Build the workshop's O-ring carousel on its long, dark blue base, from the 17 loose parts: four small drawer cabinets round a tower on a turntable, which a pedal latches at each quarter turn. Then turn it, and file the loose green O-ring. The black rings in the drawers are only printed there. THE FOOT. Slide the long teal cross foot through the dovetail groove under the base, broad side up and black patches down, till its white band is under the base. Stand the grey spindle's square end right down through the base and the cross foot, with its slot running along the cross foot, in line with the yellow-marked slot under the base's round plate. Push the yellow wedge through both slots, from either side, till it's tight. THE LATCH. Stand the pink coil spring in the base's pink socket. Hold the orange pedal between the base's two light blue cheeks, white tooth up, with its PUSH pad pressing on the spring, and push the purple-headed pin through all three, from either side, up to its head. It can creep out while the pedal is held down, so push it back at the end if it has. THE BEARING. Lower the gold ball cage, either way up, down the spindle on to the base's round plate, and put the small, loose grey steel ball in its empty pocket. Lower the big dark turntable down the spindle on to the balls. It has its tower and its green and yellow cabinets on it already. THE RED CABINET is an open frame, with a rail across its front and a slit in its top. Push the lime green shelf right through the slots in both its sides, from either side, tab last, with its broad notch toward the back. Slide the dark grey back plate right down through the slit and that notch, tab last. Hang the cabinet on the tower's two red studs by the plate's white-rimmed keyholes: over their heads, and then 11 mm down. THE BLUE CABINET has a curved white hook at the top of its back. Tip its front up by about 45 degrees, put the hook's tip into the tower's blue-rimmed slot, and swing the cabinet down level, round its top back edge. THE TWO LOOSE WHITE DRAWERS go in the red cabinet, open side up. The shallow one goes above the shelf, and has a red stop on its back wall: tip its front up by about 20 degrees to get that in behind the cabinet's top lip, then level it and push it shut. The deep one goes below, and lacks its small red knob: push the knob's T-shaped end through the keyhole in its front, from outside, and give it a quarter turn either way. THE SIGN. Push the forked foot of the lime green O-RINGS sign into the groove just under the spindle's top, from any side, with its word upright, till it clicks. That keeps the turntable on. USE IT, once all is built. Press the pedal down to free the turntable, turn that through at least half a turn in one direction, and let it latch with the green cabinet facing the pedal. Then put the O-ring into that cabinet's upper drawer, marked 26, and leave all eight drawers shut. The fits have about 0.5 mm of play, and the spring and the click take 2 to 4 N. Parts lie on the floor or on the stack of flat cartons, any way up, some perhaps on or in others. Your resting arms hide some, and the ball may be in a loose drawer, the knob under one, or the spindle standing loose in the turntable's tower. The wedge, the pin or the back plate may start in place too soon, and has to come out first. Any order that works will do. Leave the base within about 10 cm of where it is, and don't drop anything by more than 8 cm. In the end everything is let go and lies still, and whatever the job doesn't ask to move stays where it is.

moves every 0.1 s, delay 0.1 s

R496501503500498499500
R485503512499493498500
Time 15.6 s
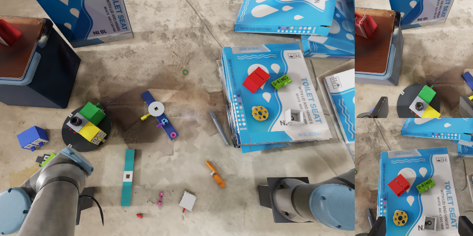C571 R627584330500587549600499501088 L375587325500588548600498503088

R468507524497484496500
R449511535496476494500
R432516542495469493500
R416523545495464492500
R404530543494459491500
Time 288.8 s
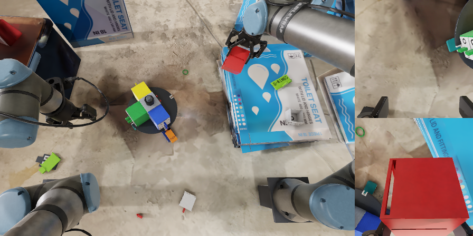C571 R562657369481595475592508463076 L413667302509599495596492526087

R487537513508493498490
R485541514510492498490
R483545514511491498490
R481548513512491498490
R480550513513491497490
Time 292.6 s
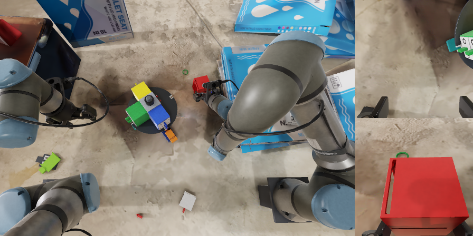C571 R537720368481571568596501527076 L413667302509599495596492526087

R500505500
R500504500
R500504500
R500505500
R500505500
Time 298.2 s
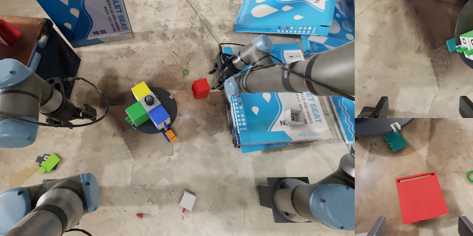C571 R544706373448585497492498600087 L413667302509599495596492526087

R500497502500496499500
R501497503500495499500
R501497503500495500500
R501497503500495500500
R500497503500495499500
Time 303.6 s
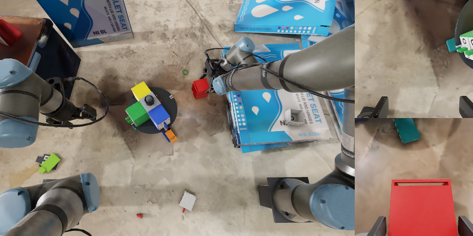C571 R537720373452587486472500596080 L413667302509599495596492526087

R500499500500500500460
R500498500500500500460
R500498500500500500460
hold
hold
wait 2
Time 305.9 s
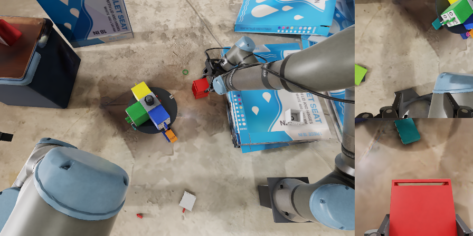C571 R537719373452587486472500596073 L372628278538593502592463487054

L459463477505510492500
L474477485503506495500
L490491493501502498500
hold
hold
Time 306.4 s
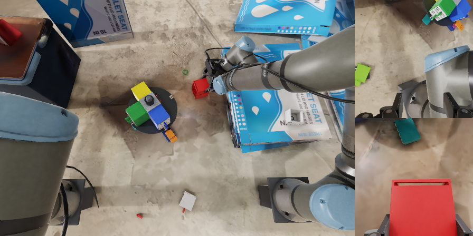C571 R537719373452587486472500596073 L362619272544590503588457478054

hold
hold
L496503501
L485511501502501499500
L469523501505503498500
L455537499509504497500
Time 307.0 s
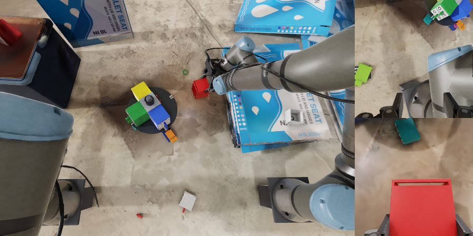C571 R537719373452587486472500596073 L358622272545589503587457477054

L445550496511504496500
L440564491513505496500
L439575486515505497500
L444585481517506498500
L452592476519505499500
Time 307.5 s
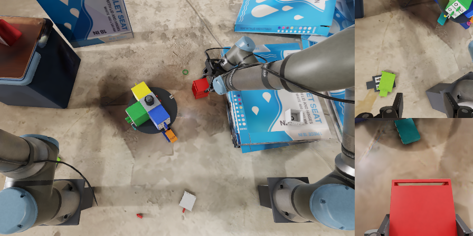C571 R537719373452587486472500596073 L333649268549585517583459462054

L464596474520506500500
L476596473520505502500
L489592476519504503500
L499586479519503505500
L507577485518503505500
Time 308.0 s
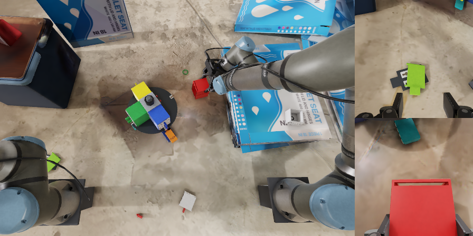C571 R537719373452587486472500596073 L320692257550578538580476445054

L512566490516503506500
L515554494514502506500
L515542497511501506500
L512530499509500505500
L508518500505500503500
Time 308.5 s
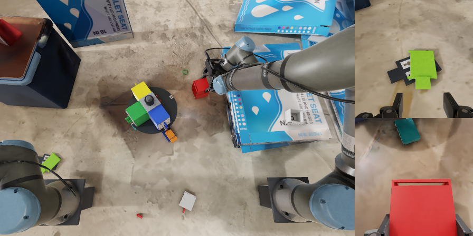C571 R537719373452587486472500596073 L326720253543572554579498439054

L503507500
hold
hold
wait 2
L502504503
L505507505
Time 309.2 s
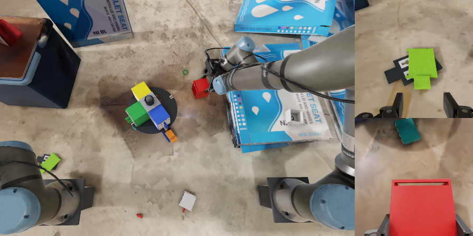C571 R537719373452587486472500596073 L327721253543571556579500439054

L508510508
L508509508500499500500
L508510508
L507509507
L505507505
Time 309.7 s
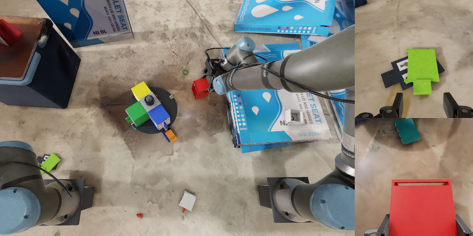C571 R537719373452587486472500596073 L330726257542571556580501440054

L504506505
L504506505
L505506506499499500500
L505506505
L504506505
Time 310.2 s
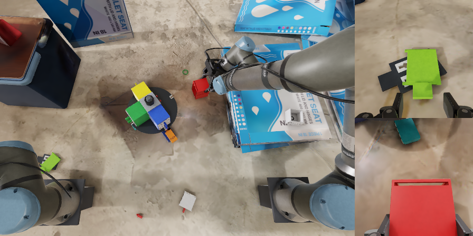C571 R537719373452587486472500596073 L332728259541572556580500441054

L504506505
L504504505
L504504504
L503504503
L503504503
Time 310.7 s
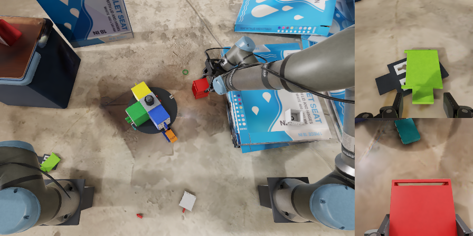C571 R537719373452587486472500596073 L333731260541572556580500441054

L502503503
L502503503
L502503503
L502503502
L502502502
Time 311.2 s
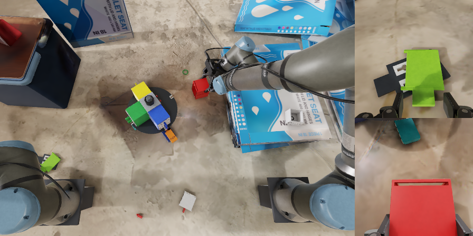C571 R537719373452587486472500596073 L334732261541572556580500441054

L502502502
L502502502
L502502502
L502502502
L502502503
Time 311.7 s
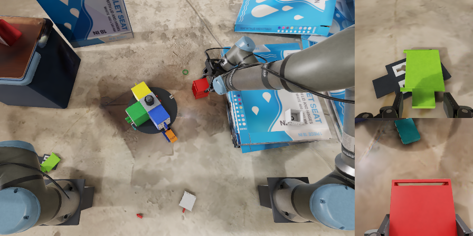C571 R537719373452587486472500596073 L334733262541572556580500441054

L502502503
L502502503
L502502502
L502502502
L502502501
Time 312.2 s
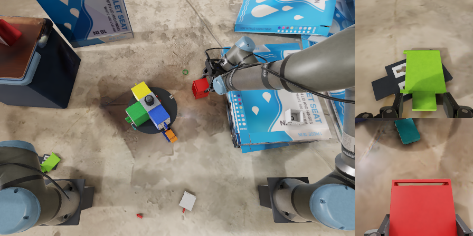C571 R537719373452587486472500596073 L335734263541572556580500441054

L502501501
hold
hold
hold
hold
L500500500500500500460
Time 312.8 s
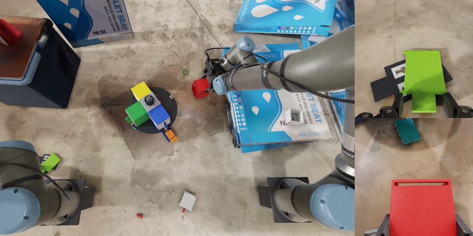C571 R537719373452587486472500596073 L335734263541572556580500441054

L500499500500500500460
L500499500500500500460
L500500500500500500463
L500500500500500500470
L500500500500500500470
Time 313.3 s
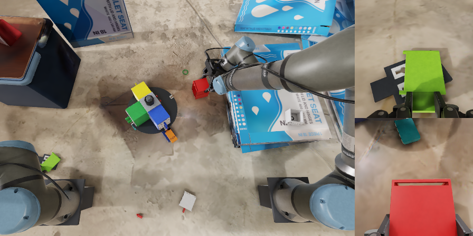C571 R537719373452587486472500596073 L335734263541572556580500441030

L500500500500500500470
hold
R500480500
R501460500
R501465500
R501486500
hold
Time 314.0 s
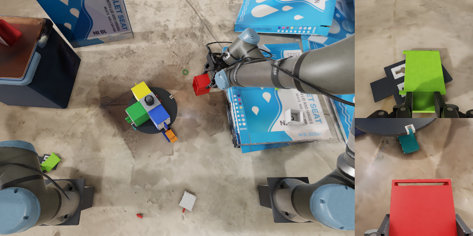C571 R537709374452587486472499596073 L335734263541572556580500441030

R501502499
hold
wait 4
R492497502503497500490
R472489508512491500490
R440475514524483500490
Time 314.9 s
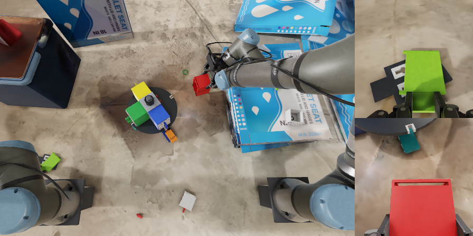C571 R535709374452587487470497595073 L335734263541572556580500441030

R408455516536476502490
R382435510544472504490
R365416498549471506490
R410440494532482505490
R409430482532484507490
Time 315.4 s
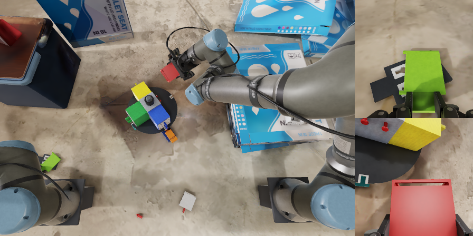C571 R485681376445580523439442555073 L335734263541572556580500441030

R403415468535484510490
R414424469530486509490
R430427463526489509490
R436426457524491510490
R428413445528490513490
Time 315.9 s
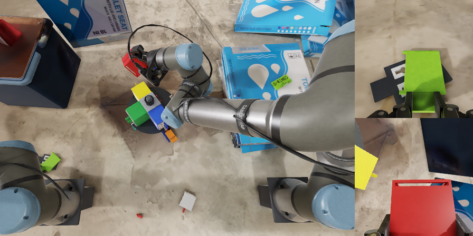C571 R450649361429556542443419511073 L335734263541572556580500441030

R459443464516495509490
R483473483507497504490
R495490495
R499497499
R500497500
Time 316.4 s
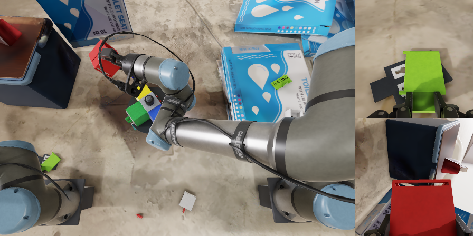C571 R440636352423544545449414496073 L335734263541572556580500441030

R500497500
R500497500
R500497500
R500498500
hold
hold
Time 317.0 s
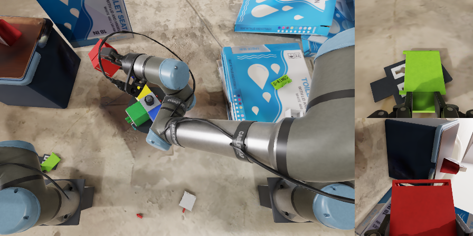C571 R440635352422544545449414496073 L335734263541572556580500441030

hold
R497502499501500501490
R489511494503500502490
R479525487506499504490
R471539478508498505490
R470548471510497506490
R472554465511497507490
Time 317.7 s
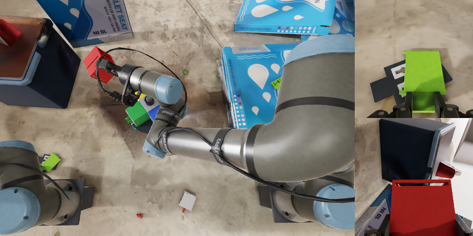C571 R432643347419535547455412488073 L335734263541572556580500441030

R477558461511497507490
R484558459510498508490
R492556460509498507490
R498549464507499507490
R502539472505499505490
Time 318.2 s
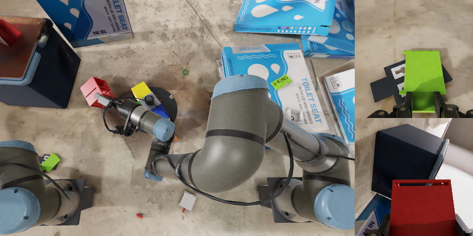C571 R425667330414517548467410472073 L335734263541572556580500441030

R502526481503499503490
R502514491
R500506497
R500503499
R500503499
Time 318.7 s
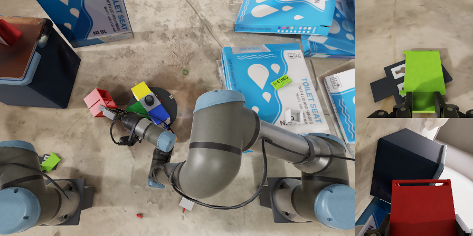C571 R425675324413511548471410468073 L335734263541572556580500441030

R500503499
R500503499
R500503499
R500502499
hold
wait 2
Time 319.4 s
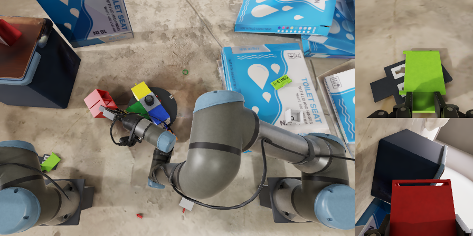C571 R425675323413512548470410468073 L335734263541572556580500441030

hold
L502478502
L504456503499500499490
L513444510494498496490
L522449515489497494490
L530453520487496492490
L530453520487496492490
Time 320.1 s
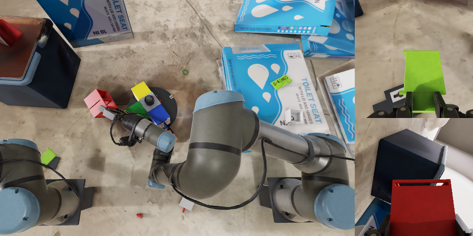C571 R425675323413512548470410468073 L342713268545575549582488444030

L530454521487496491490
L530454521486496491490
L531454521486496491490
L530453521487496492490
L530453521487496492490
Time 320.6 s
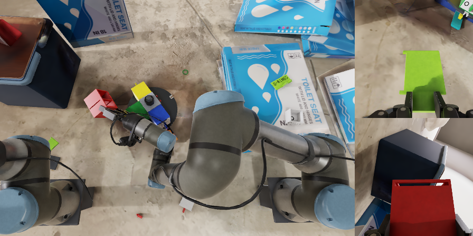C571 R425675323413512548470410468073 L357691278553576537582465454030

L530453521487496492490
L530453521486496491490
L530453521487496492490
L530453521487496492490
L531453521487496492490
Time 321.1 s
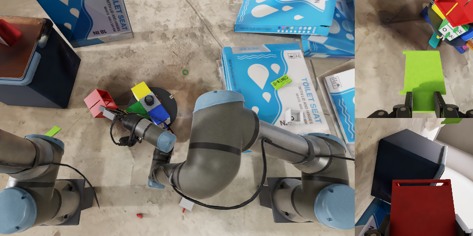C571 R425675323413512548470410468073 L370670287561575524578446469030

L530453521487496491490
L531453521487496491490
L519470514492497495490
L508487506496499498490
hold
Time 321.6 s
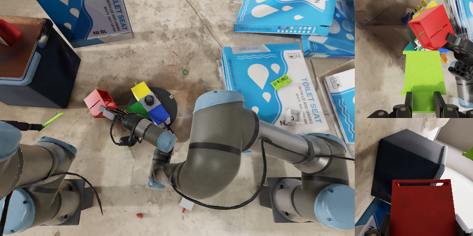C571 R425675323413512548470410468073 L381654295568571516573434482030

hold
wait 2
L501499501
L502498502497499499490
L505496505494499499490
L507495508490498498490
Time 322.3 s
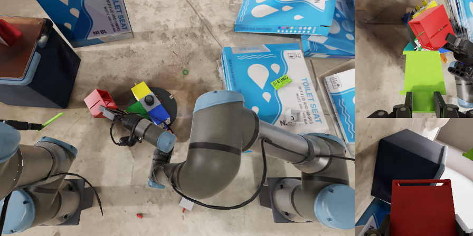C571 R425675323413512548470410468073 L381653295569571514572433485030

L510493511487498498490
L512492513484497498490
L515492515482497499490
L518492516481496500490
L521492517480496502490
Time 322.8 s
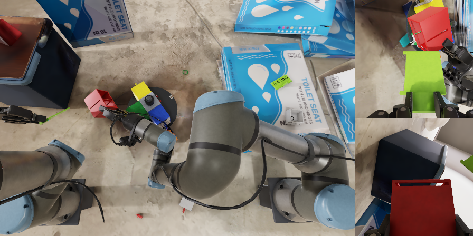C571 R425675323413512548470410468073 L387650301570571499571430506030

L523492518479496503490
L526493519479496504490
L527494518479496504490
L528495517481496505490
L528496515482497506490
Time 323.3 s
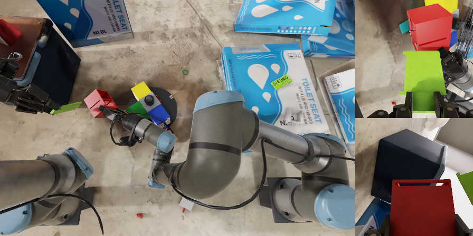C571 R425675323413512548470410468073 L399646310566572480574441532030

L528497514484497507490
L526498511486497507490
L521499509489498506490
L516499506492498504490
L510500504495499502490
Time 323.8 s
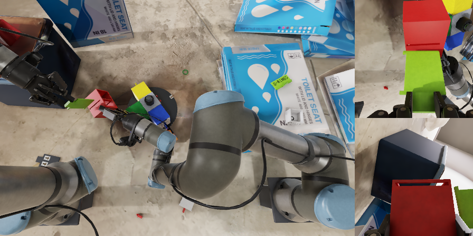C571 R425675323413512548470410468073 L410645315560573467578456546030

L505500501
hold
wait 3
L500501501
L500503501
L501503502
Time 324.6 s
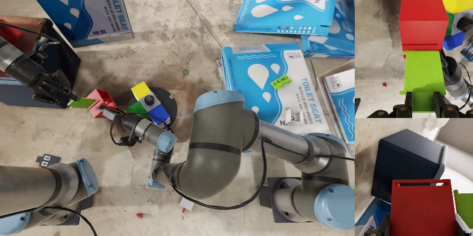C571 R425675323413512548470410468073 L411646315560572466577458547030

L501503501499501501490
L501503501
L500503501
L500502501
L501502501
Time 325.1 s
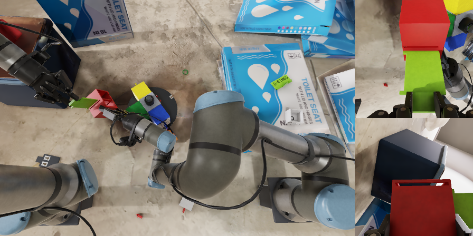C571 R425675323413512548470410468073 L411647316559572465578459547030

L501502501
L501503501
L501503500
L501503500
L501503500
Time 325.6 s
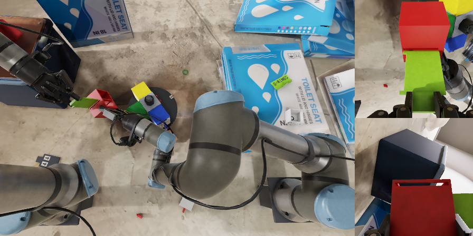C571 R425675323413512548470410468073 L411648316559572465578459547030

L501503501
L501503500
hold
hold
hold
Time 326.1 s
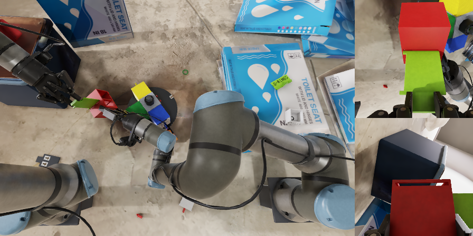C571 R425675323413512548470410468073 L412649317559572465578459547030

hold
L500501500
L501502501
hold
L501502500
L500502500
L501502500
L501502501
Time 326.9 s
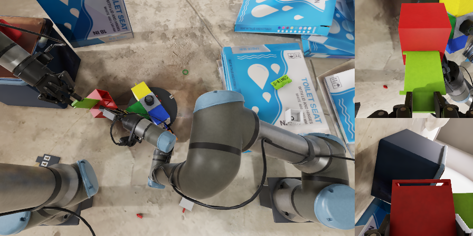C571 R425675323413512548470410468073 L412649317559572465578459547030

L501503501
L501503501
L501502501
hold
hold
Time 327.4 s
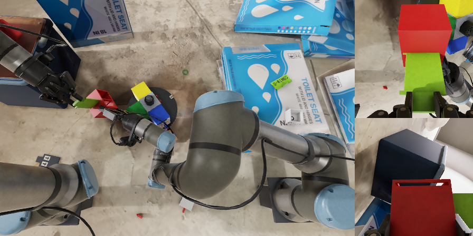C571 R425675323413512548470410468073 L412651317559572465578459547030

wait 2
L501504501
L502507502
L503509503
L503509503
L503510503
L503510503
L503510503
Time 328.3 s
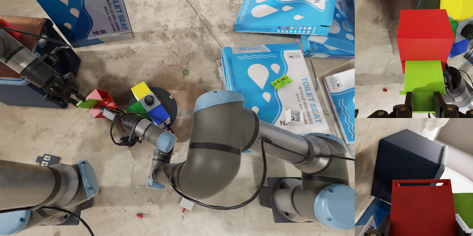C571 R425675323413512548470410468073 L414654319559572465578459547030

L504509504
L503509503
L503509503
L503509503
L503508503
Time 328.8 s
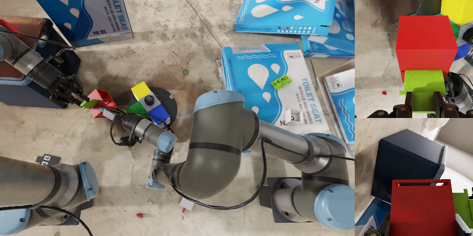C571 R425675323413512548470410468073 L415659320559572465578459547030

L502506502
L502506502
L502506502
L502506502
L501505502
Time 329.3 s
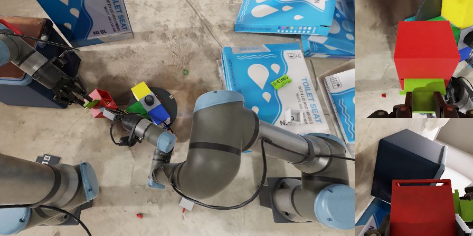C571 R425675323413512548470410468073 L416662321559572465578459547030

L502505502
L501504501
L501503501
L501503501
L501503501
